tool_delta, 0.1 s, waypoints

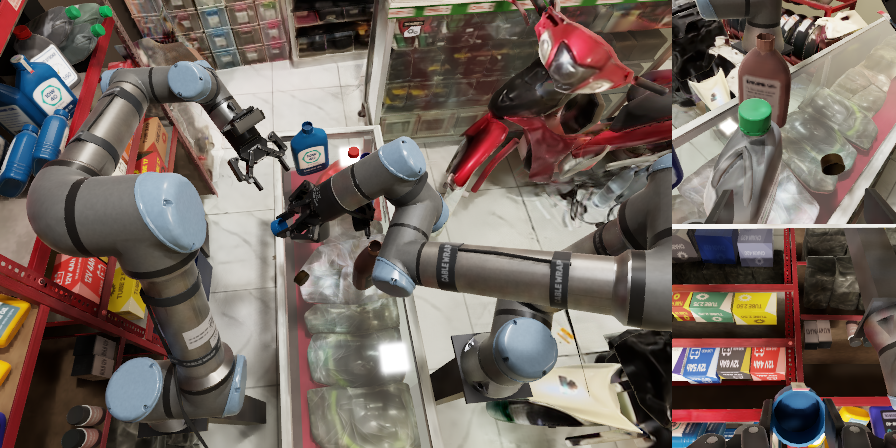R -125 718 385, -76 64 -7, 10 0 -100, 37. L -167 804 561, 56 56 -61, -69 -9 -72, 87. Camera 1025, -2 88 48, 100 2 0

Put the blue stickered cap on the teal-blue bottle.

R500500500501500501463 L503514512500509494501
